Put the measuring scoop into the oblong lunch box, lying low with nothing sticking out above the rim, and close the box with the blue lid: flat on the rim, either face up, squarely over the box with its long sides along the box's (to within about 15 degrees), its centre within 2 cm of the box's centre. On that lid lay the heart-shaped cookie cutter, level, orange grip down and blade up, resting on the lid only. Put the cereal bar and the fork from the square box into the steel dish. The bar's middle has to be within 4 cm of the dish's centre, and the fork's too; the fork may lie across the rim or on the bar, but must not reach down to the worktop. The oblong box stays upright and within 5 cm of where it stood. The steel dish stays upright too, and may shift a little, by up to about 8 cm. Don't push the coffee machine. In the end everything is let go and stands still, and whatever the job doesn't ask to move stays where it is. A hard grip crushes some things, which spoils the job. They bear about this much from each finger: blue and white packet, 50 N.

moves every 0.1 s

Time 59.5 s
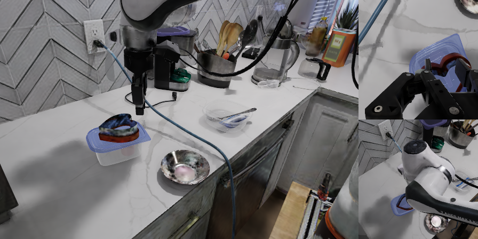C532 R481585394501600491506491401039e583494342

R594504539497475499500
R593503537497475499500
R592503536496474499500
R590503536496474499500
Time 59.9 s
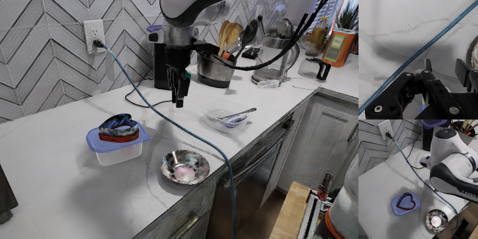C532 R507586409505599488532487406039e591492339

R588503536496474499500
R587506537496474499500
R587508538497473498500
R578520534498480498512
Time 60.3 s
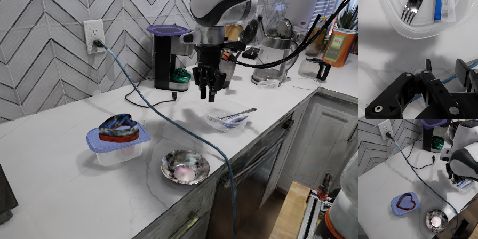C532 R532589423507599485555484418040e595491339

R569530529499488498512
R551532520500494498509
R536531515502497498500
R520521509502498498500
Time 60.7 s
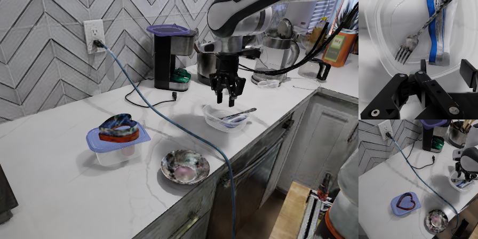C532 R547597429509598483560481422051e597491341

R511512505503498498500
R506505504503498499500
R505503503503499499500
R505502503503499499500
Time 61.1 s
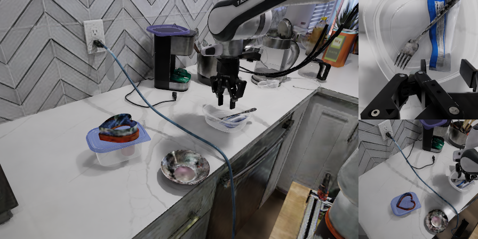C532 R548599429510598484561481423051e596491342

R505502502
R505502501
R504501500
R503499499
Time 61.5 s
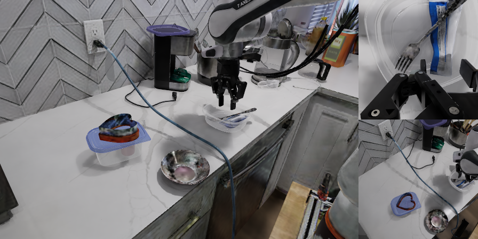C532 R549600430511598486561482423051e596491342

R502498499
R501497499
R501498499
hold
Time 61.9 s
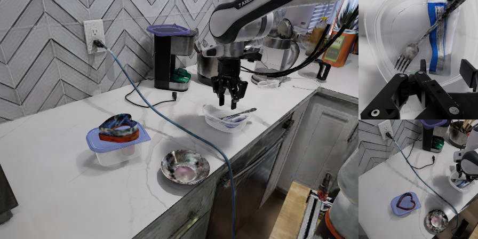C532 R549599430510598486561483423051e597491341

hold
hold
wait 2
R500511497
R501522493500501500500
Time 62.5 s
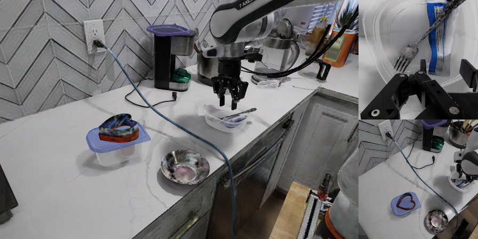C532 R549600430510599486561483423051e597491341

R502532491
R502538490
R501534492
R500529495
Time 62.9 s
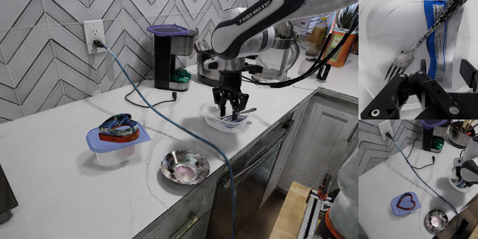C532 R551610427510599487561483423051e597491341

R498522497
R497516499
R496512500
R496509500
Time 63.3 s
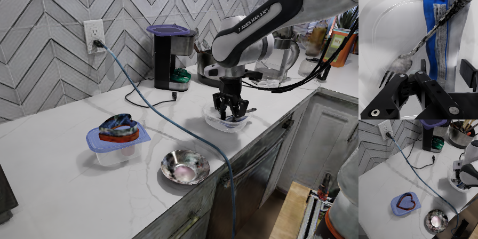C532 R552614426510599487561483423051e596491342

R496507501
R496505501
R495504501
R495504501
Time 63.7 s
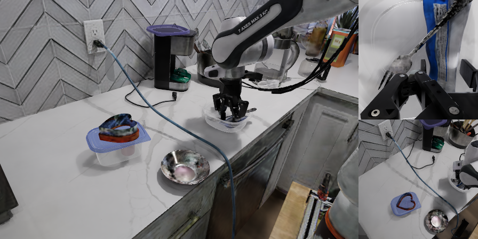C532 R552614426510599487561483423051e596491342

R495504501499502500460
R495503501499502500460
R496502501499501500460
R496500502499501500462
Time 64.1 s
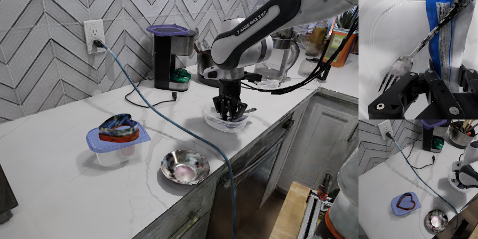C532 R551615426511599486561483422030e596492343

R496500501499501500470
R497500500499501500471
R498500499499500500471
hold
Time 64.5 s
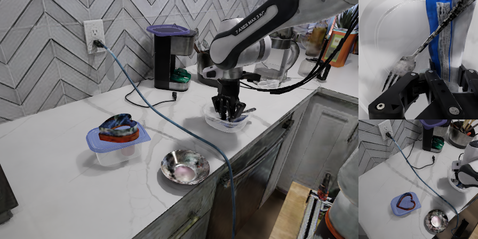C532 R551615427510599487560483422029e595492344

R500499498
R501499498
R501499498
R501499498
R502499498
R502500498499500500472
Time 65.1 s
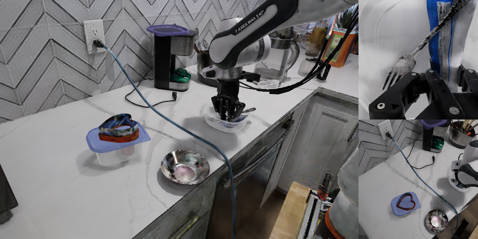C532 R550615426510598486560483422028e595492344

R502500499500500500472
R502500499500500500472
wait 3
R501495499496500505490
R501490498493500510490
R500483497489499516490
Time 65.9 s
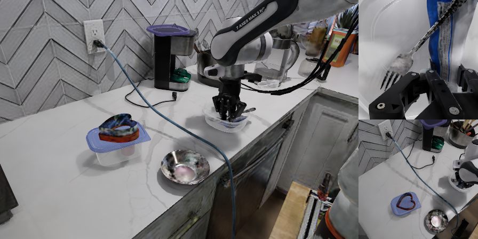C532 R550614425505598481560482422028e596492344

R500478497487498519490
R497474497487498521490
R494473497487498521490
R485473493491498517490
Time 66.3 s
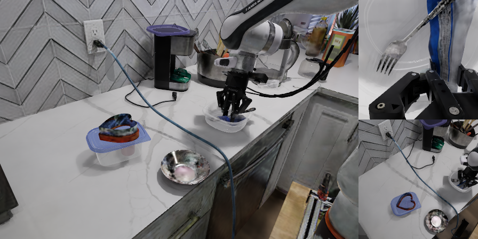C532 R549608423485593466563483425028e597492345

R477474489494498512490
R473468486501498502490
R472460485507498494490
R467461470513498492490
